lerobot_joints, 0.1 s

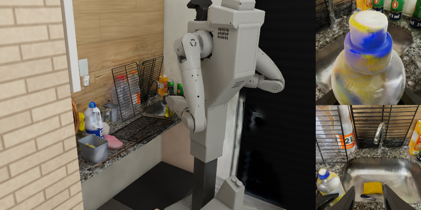R joints 34 -40 10 141 -30 -23 -18, 387 -164 300, 90 31 -32, 33 -95 0, 34. L joints -23 5 -21 -112 -9 21 14, 440 -24 141, 77 -52 -37, -56 -83 -1, 58. Torso joints -109. Base. Camera -1157 1264 850, 76 -56 -34, -59 -81 0
{"right_j1.pos": 34.0, "right_j2.pos": -39.5, "right_j3.pos": 10.4, "right_j4.pos": 140.8, "right_j5.pos": -30.4, "right_j6.pos": -22.7, "right_j7.pos": -18.0, "right_grip.pos": 38, "left_j1.pos": -22.6, "left_j2.pos": 5.2, "left_j3.pos": -20.5, "left_j4.pos": -112.4, "left_j5.pos": -9.5, "left_j6.pos": 20.5, "left_j7.pos": 14.2, "left_grip.pos": 65, "t1.pos": -109.0, "forward.pos": 0.0, "left.pos": 0.0, "turn_left.pos": 0.0}

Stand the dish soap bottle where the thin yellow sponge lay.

{"right_j1.pos": 34.0, "right_j2.pos": -39.5, "right_j3.pos": 10.4, "right_j4.pos": 140.8, "right_j5.pos": -30.4, "right_j6.pos": -22.7, "right_j7.pos": -18.0, "right_grip.pos": 39, "left_j1.pos": -22.6, "left_j2.pos": 5.2, "left_j3.pos": -20.5, "left_j4.pos": -111.3, "left_j5.pos": -9.5, "left_j6.pos": 19.6, "left_j7.pos": 14.2, "left_grip.pos": 20, "t1.pos": -109.0, "forward.pos": 0.0, "left.pos": 0.0, "turn_left.pos": 0.0}
